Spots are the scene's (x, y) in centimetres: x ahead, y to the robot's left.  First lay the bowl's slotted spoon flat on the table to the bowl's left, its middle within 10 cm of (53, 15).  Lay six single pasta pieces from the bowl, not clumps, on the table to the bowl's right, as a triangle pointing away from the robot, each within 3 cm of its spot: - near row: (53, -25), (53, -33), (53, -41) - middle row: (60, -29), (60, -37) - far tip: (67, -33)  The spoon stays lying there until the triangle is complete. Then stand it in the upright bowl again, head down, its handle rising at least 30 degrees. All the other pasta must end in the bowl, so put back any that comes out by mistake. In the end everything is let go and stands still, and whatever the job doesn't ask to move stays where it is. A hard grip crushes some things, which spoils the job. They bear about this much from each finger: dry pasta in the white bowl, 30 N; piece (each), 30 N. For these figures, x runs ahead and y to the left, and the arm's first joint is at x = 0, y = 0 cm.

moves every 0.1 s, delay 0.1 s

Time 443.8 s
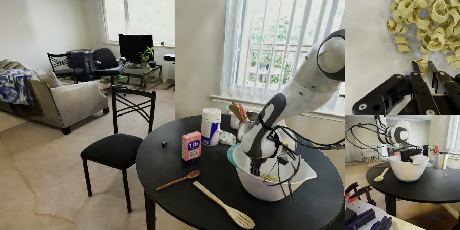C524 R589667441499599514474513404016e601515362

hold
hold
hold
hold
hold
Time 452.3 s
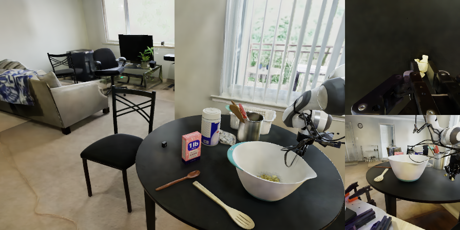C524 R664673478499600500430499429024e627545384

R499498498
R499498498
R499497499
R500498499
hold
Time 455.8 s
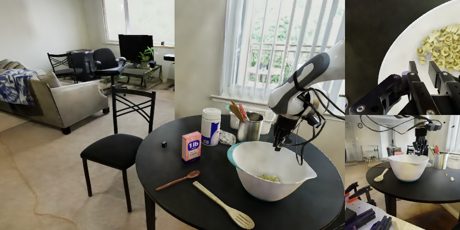C524 R610631447497599514494514401023e614501342

R476500489503492497500
R476504489504491496500
R471509488504489496500
R478507493503492496500
R485517499504491496500
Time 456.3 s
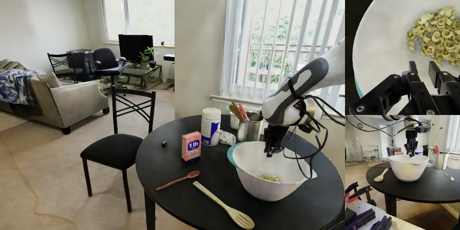C524 R598635440497599516506517402023e612500339

R492526506504489496500
R494534509505488496500
R496542514504489497500
R498544518503491497500
R500541521502492497500
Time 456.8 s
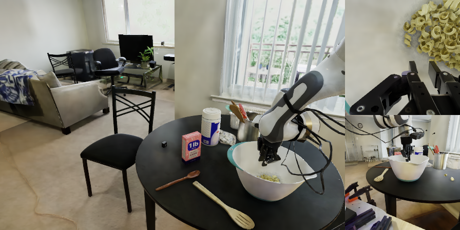C524 R595645437497598521520521404023e610502343

R501535522501494498500
R501529523501495498500
R501519524501497498500
R501516524
R502514524
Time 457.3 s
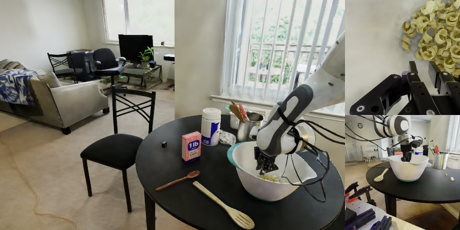C524 R595655438497598521525521406023e609506352

R502514523
R503514523
R503515522
R503515522
R503514522
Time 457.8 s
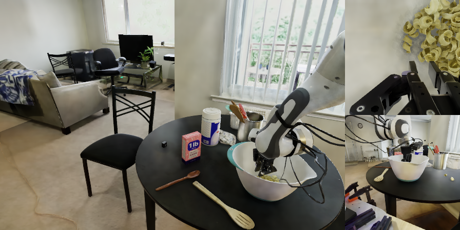C524 R594658439497598521526521406023e608508355

R503512521
R504509521
R504507520
R504505520
R504505519
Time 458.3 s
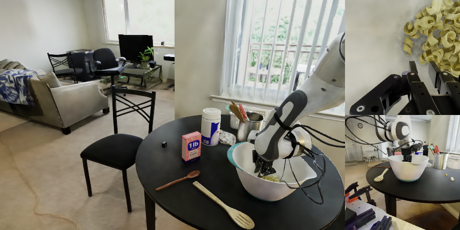C524 R594660439497598521526521406023e608510357

R504505519
R503505517
R501504513
R499502508
R498500503
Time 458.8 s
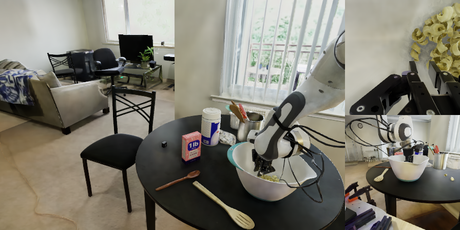C524 R595661444498598522527522406023e608512359

R499498500
R499497498
R500497497
R500497496
R500497496
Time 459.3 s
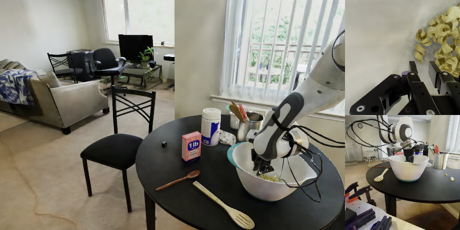C524 R595661445498598522526522406023e608512360

R500497497
R499497497
R499497498
R499497498
R500498498
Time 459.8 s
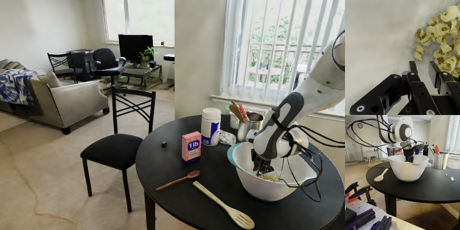C524 R595661445498598522526521406023e608512360

R501499498
R501500498
R501500497
R501500498
hold
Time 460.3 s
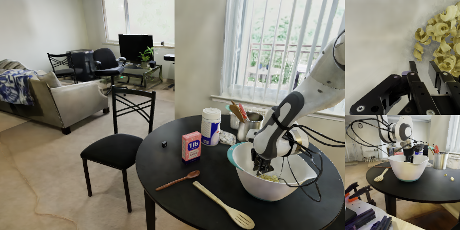C524 R595661444498598521526521406023e608512360

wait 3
R503510503
R505518506
R507523508
R506525510
R504525513
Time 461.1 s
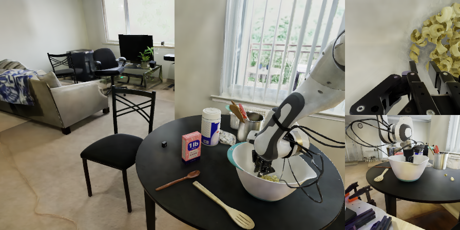C524 R596663443499598520525520405023e608513361

R502523515
R500519515
R501517513
R501517512
R501516511
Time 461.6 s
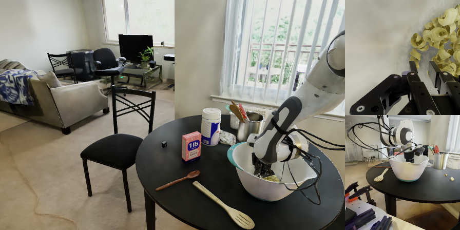C524 R597667444499598520525520405023e608515364

R501516511
R501515511
R501514511
R502514508498499500500
R502514506494499500500
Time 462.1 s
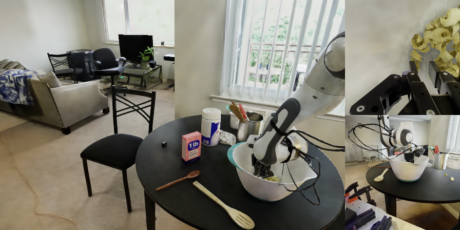C524 R596668445499598520525520405023e608516365

R503513504493499500500
R503513502493499500500
R503513502496498500500
R501513502497498500500
R501513502498498500500
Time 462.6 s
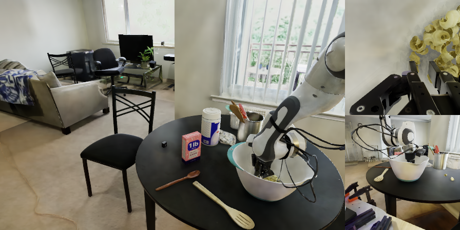C524 R597669444499599515524515404023e609517365

R501513502498498500500
R501513502498498500500
R501513502498498500500
R501512502
R501510502
R501510502
R501509502
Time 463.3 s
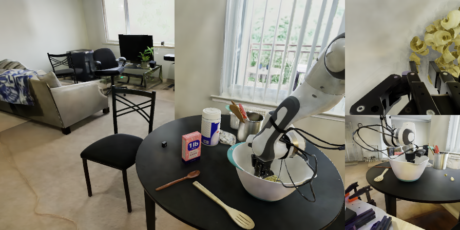C524 R597669445499599514525514404023e609517366

R501509502
R501509502
R501509502
R501509502
R501509502
R501509502
R501509502
R500503501
R500497499
R500497503503499501500
R499497506507499501500
R499497507508499501500
R499500506507499501500
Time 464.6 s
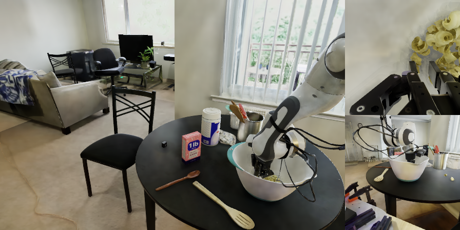C524 R597669446499599516525516405023e609517366

R500502505505499500500
R500502505504499500500
R501501505504500500500
R501501505503500500500
R501501505503500500500
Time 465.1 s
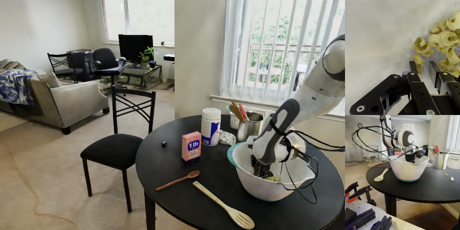C524 R597671446498598518526518405023e609518367

R500501504503500500500
R500500504503500500500
R501500504
R501500504
R501500504
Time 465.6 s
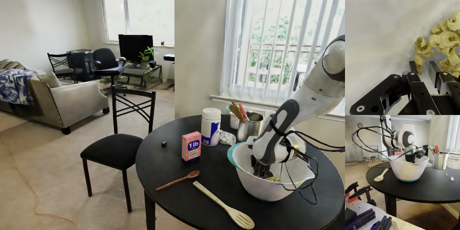C524 R597671446498598518526518405023e609519367

R500499504
R499497503
R499496502
R499497501
R499497500
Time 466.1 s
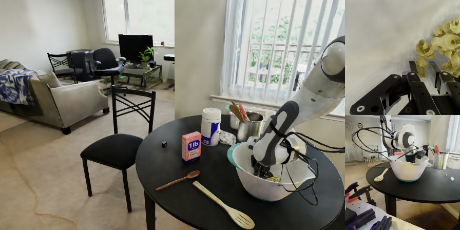C524 R597672447498598520526520405023e609519368

R499497500
R499497500
R499497500
R499497500
R499497500500500500493
R500497500500500500493
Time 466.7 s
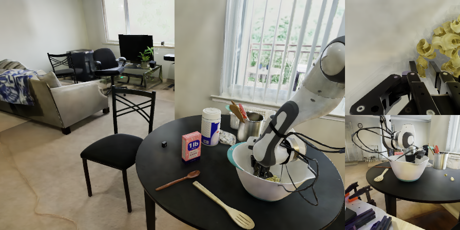C524 R597671447498598520526520406022e609519368

R500498500500500500495
R501499499
R501500498
R501500498
R501501497
R501501497
R501501497
R501500498
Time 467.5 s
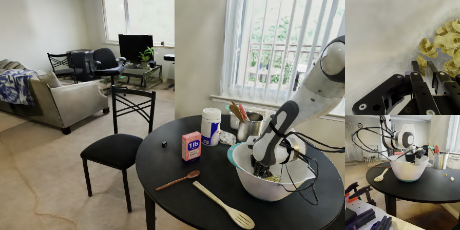C524 R597671447498598521526521406016e609519367

R501494497
R501488497
R501485496
R501483495
R501487495
